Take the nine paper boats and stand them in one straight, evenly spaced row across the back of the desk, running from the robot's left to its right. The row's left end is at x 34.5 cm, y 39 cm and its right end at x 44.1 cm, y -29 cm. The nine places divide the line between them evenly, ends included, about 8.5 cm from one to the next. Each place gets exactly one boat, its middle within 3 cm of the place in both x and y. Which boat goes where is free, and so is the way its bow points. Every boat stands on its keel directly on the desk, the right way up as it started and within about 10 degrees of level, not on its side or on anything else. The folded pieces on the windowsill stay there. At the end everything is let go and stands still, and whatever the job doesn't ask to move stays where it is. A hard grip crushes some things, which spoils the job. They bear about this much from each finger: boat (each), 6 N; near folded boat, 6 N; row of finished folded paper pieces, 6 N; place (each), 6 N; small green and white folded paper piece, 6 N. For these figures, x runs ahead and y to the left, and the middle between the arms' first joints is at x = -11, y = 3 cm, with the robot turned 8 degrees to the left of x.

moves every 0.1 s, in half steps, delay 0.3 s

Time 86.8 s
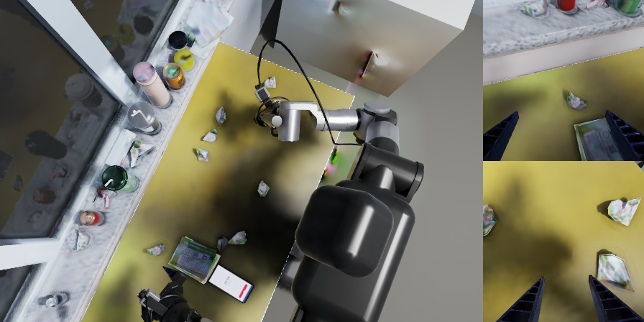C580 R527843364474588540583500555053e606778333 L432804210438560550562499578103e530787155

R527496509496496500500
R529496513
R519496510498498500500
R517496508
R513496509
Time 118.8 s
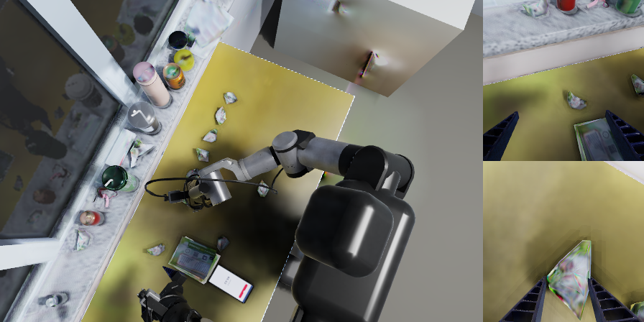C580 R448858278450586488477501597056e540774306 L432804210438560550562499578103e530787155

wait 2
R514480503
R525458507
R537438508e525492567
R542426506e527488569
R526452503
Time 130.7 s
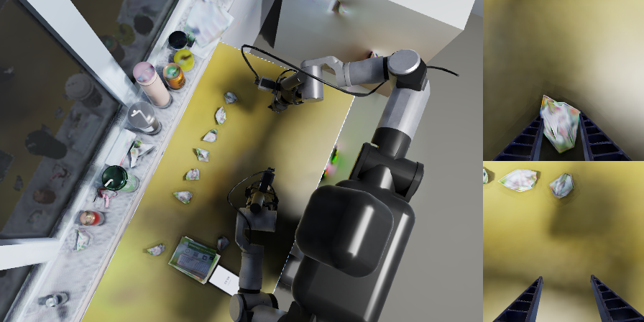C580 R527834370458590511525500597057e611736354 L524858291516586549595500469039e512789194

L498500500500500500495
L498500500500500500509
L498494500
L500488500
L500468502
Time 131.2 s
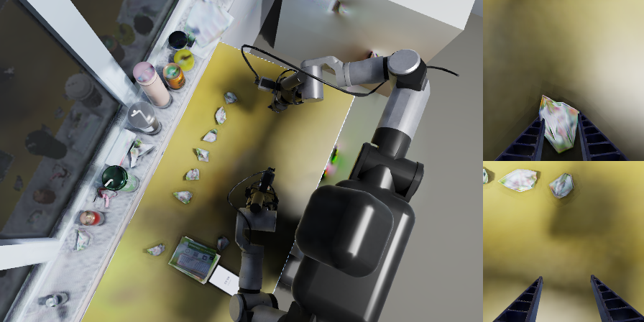C580 R527834370458590511525500597057e611736354 L524858291516586549595500469038e512789194

L500450502e472484501
L500442504e470482503
L502444500
L502468502
L500488502
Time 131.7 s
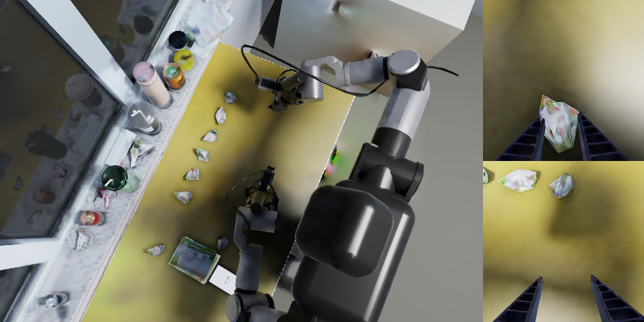C580 R527834370458590511525500597057e611736354 L524850290516586548595500469038e509788194

hold
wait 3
L471500491500492500500
L442500482500486500500
L455500487500490500500
L459500488500488500500
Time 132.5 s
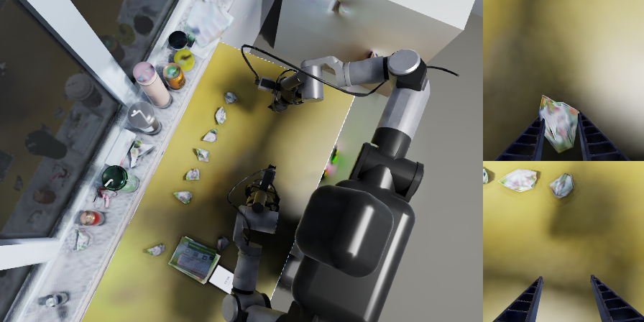C580 R527834370458590511525500597057e611736354 L520845289514586549596500472038e506786192

L443500484500484500500
L428502479500480500500
L459502488500488500500
L459502486500486500500
L446500482500480500500
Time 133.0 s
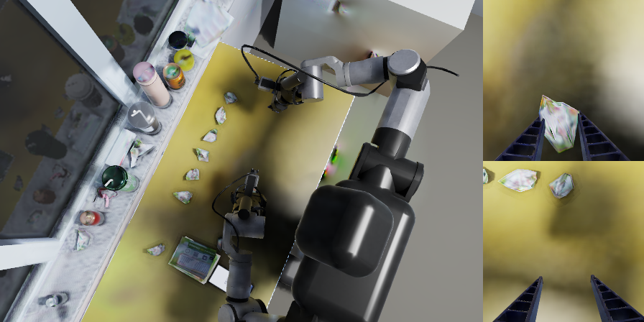C580 R527834370458590511525500597057e611736354 L506845285508586551599500485038e504784187

L428500477500478500500
L457502488500486500500
L455502485500484500500
L444502482500480500500
L426502476500476500500
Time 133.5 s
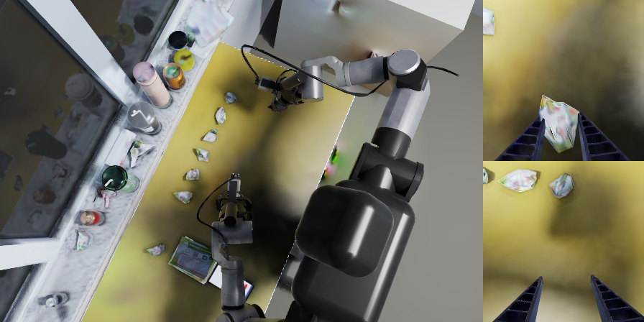C580 R527834370458590511525500597057e611736354 L494845282501586551600500498038e503783183

L457502486500486500500
L457502486500484500500
L442502482500478500500
L426502476500476500500
L455502485500486500500
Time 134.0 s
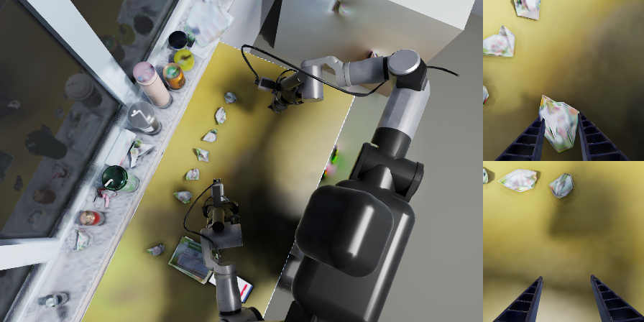C580 R527834370458590511525500597057e611736354 L481845278493586551599500514038e502782181

L455502485500486500500
L442500482500480500500
L428500479498476500500
L453500487500486502500
L453500487500486502500e501502506
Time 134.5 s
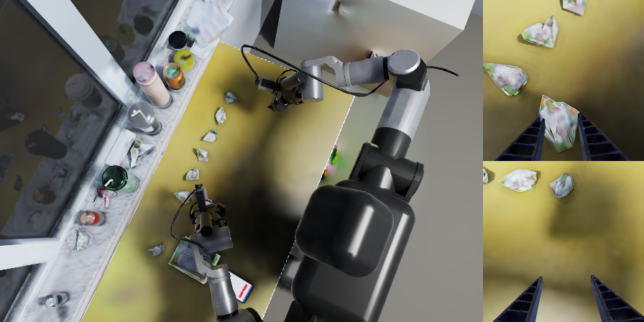C580 R527834370458590511525500597057e611736354 L466845273484586549595500531038e501782180

L442502482500482500500
L432502479500480498500
L457500488500488500500
L457508488500488500500
L443516484500486500500
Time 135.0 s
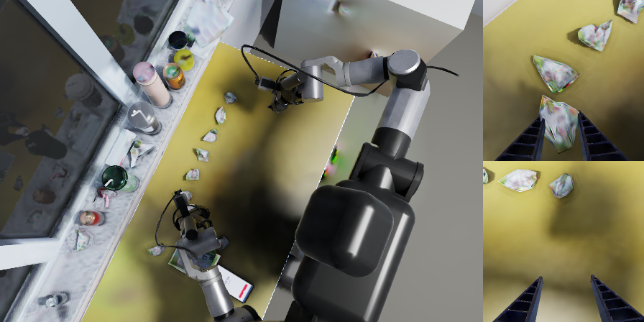C580 R527834370458590511525500597057e611736354 L451845268476586545589500546038e499780182

L438516482500484500500
L459536488500492500500
L475558493
L490554495
L498538498
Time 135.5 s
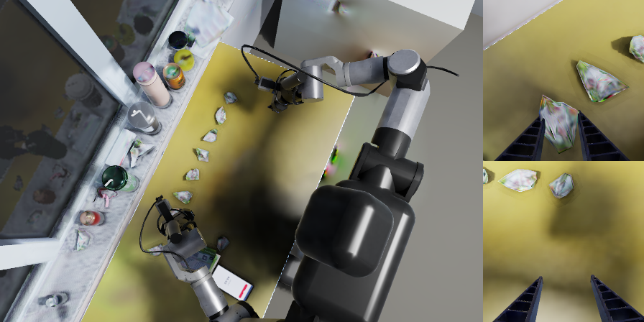C580 R527834370458590511525500597057e611736354 L438849265471585543584501555038e497779185

L504518502500500500514
L504508500500500500514
L504502502500500500509
hold
L504502502
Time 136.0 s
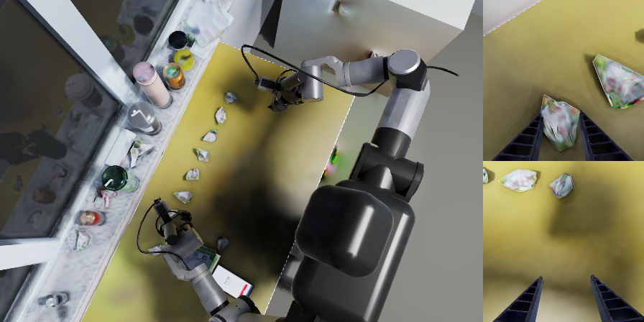C580 R527834370458590511525500597057e611736354 L437857264471586543583501555049e497779188

L504502502
L509480489
L516458478
L517436468
L522424466
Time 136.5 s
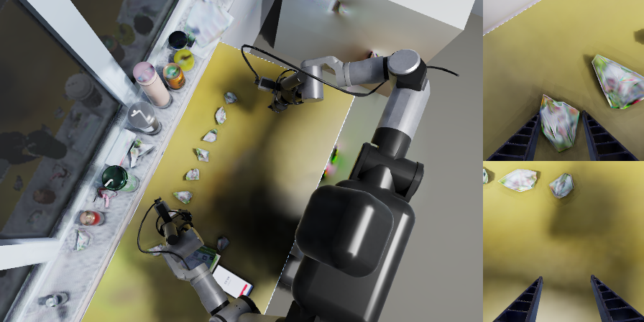C580 R527834370458590511525500597057e611736354 L439855263472586543583500555049e498779184

L512452479
L503484494
hold
hold
hold
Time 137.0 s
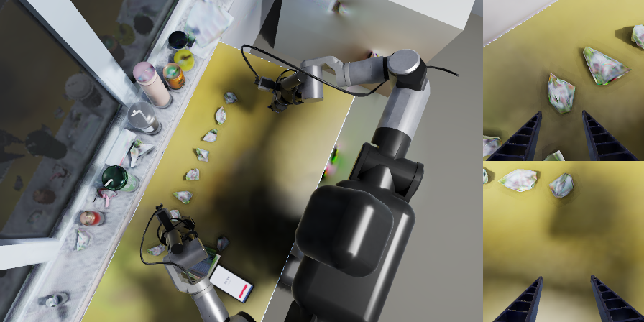C580 R527834370458590511525500597057e611736354 L442844258471586543583501555049e498778175

L491498469498488498508
L482496442496478496508
L486496458498486498505
L486496460498482498500
L482496442496472496500
L485496454496480498500
L488496461498482500500
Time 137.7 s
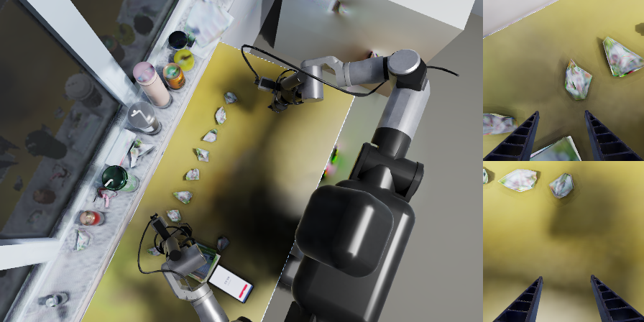C580 R527834370458590511525500597057e611736354 L439843248468587537575499566056e499778172

L487496454498476498500
L485498454496478498500
L487496467498484498500
L489496471498488498500
L491498473498490500500
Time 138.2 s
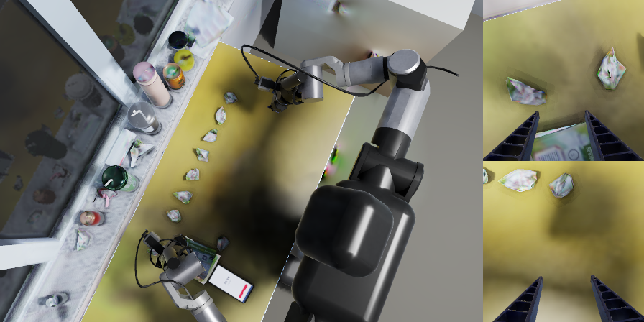C580 R527834370458590511525500597057e611736354 L435843235463589527559500581056e500778168

L494498477500492500500
L496500481500494500500
L493498485500494500500
L495498487498494500500
L495498487
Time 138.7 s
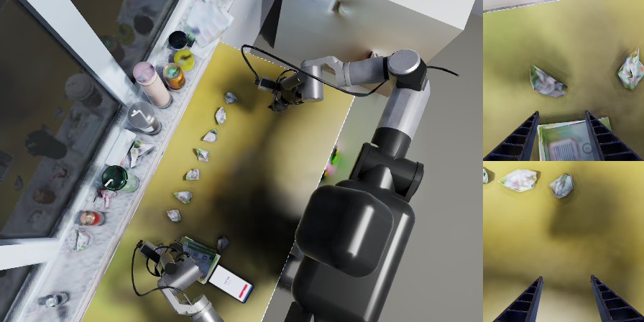C580 R527834370458590511525500597057e611736354 L433842229462590524553500585056e501778166

L495498489500496500500
L495498489
L497500494500496498500
hold
hold
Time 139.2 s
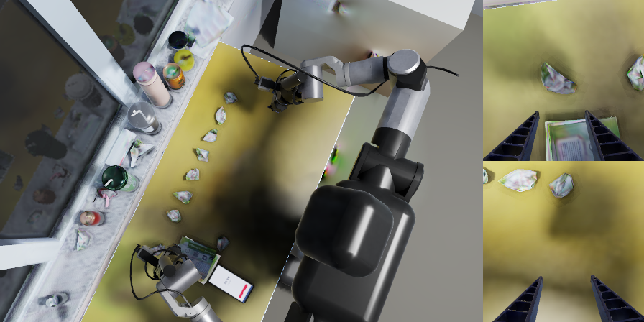C580 R527834370458590511525500597057e611736354 L433842226462590521549500587056e501777165

hold
hold
L487518511500494500505
L474538519500486502505
L474552519500488500500
L478554514
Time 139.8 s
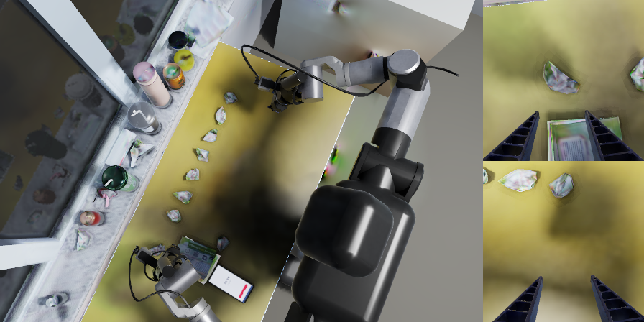C580 R527834370458590511525500597057e611736354 L431843227461590520546500589057e501778167

L479546506
L483540504
L488528503
L494520503
L496510502500500500495
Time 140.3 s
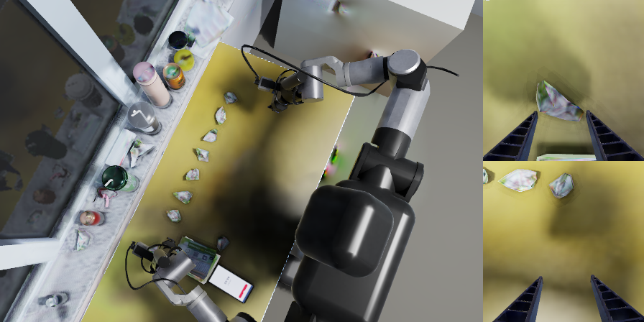C580 R527834370458590511525500597057e611736354 L425855230460590519542500591059e499779175

L500504500500500500495
L500500500500500500495
L500500500500500502495
L500500500500500502495
L502502500498502500495
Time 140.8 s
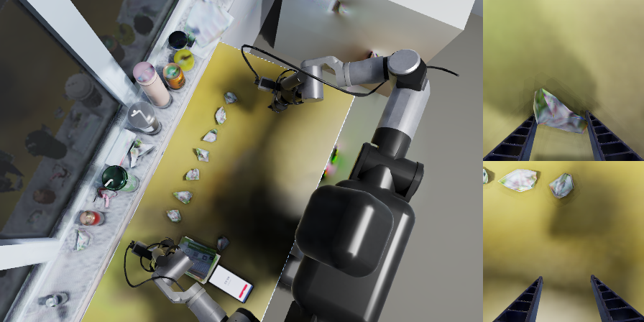C580 R527834370458590511525500597057e611736354 L424858231460590518541500591055e499779178

L500500500498502500495
L500500500500500500495
L500500500500500500495
L500500500500500500495
L500500500500500500495
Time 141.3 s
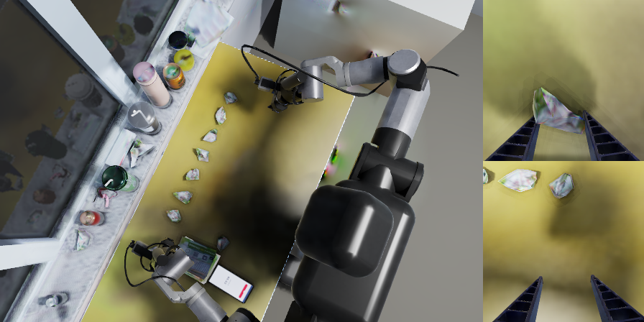C580 R527834370458590511525500597057e611736354 L424858231460590518542500591049e499779178

L500500500500500500495
L500500500500500500495
L500500500500500500495
L500500500500500500495
L500500500500500500495
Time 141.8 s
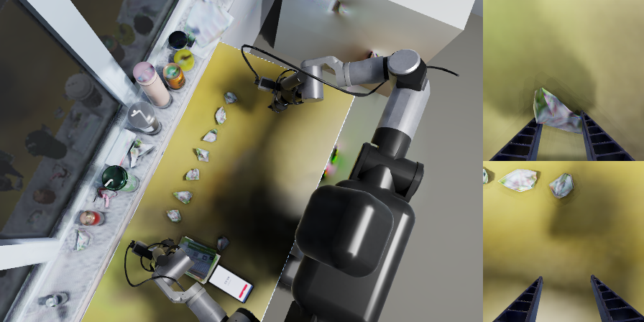C580 R527834370458590511525500597057e611736354 L424858231460590518542500591044e499780178

L500494500500500500509
L500488500
L498468500
L498452498
L496444500
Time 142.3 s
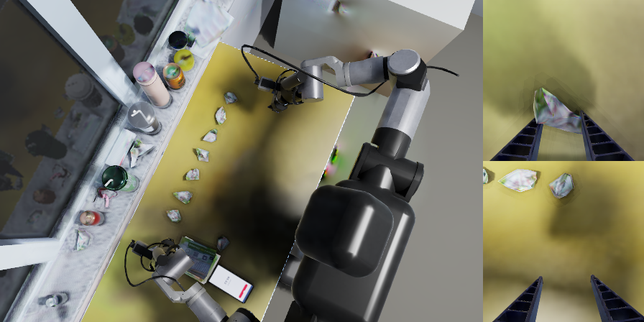C580 R527834370458590511525500597057e611736354 L425857231460590518542500591044e498779177

L496444500
L496466500
L496486500
hold
hold
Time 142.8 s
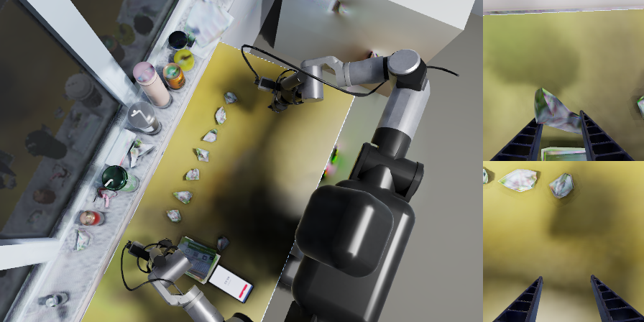C580 R527834370458590511525500597057e611736354 L424845231460590518542500591044e497777174

hold
L489512473500502500500
L479524450500506500500
L481546450
L491560473
L501552490
L505538494
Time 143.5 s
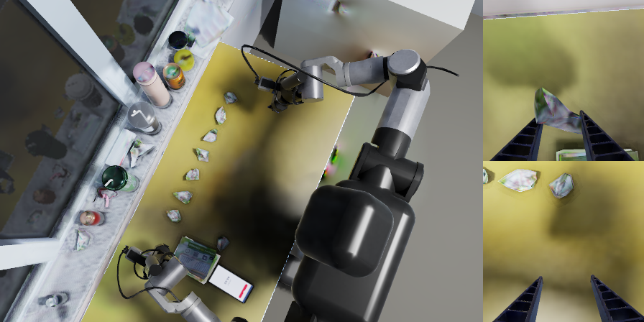C580 R527834370458590511525500597057e611736354 L421851224460590520544500590044e497777172

L502518498500502500514
L502508500500502500514
L500502498500500500509
hold
hold
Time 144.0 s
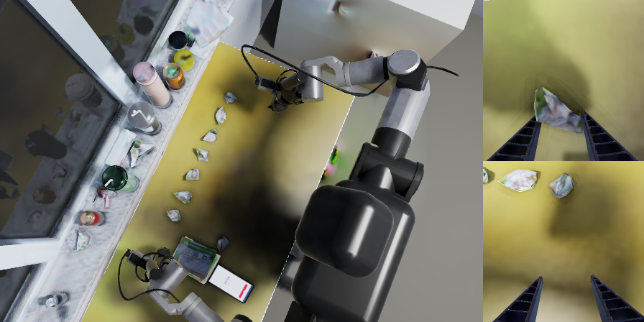C580 R527834370458590511525500597057e611736354 L421857223461590520545500589055e498778172

hold
L509480495
L519458490
L525436489
L531424487
L519452494
L504484500
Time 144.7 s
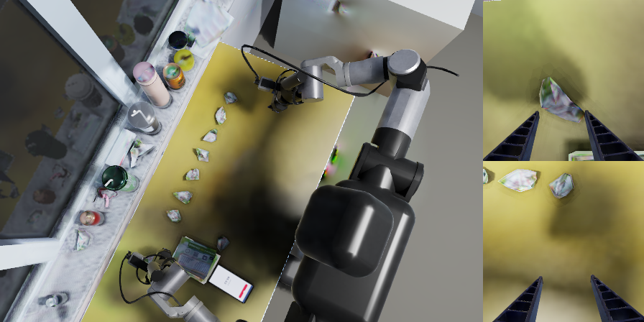C580 R527834370458590511525500597057e611736354 L425848220461590519544500590055e499777168

hold
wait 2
L529494509500490498500
L557488516498480498500
L550490521500486498500
L550492521502484498500
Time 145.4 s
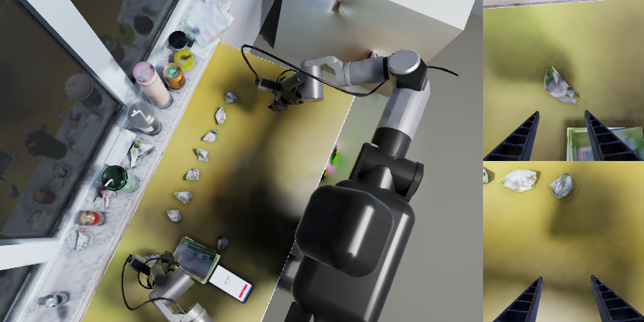C580 R527834370458590511525500597057e611736354 L428843219460590517541500591055e501777164

L560490518500474496500
L560494522500480496500
L556494522500478498500
L564496521500470496500
L552498521500480496500
